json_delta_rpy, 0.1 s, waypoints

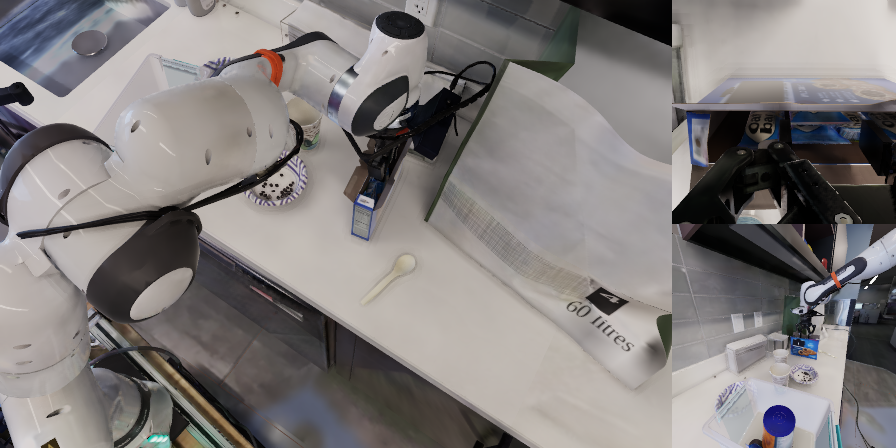R 651 -82 148, 1 -4 -100, -96 -27 0, 53. Camera 167 -360 974, 35 29 -89, 65 -76 0

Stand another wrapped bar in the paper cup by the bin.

{"arm": {"position": {"x": -0.8, "y": -0.2, "z": -11.9}, "rotation": {"roll": 0.2, "pitch": 0.0, "yaw": 0.5}}}
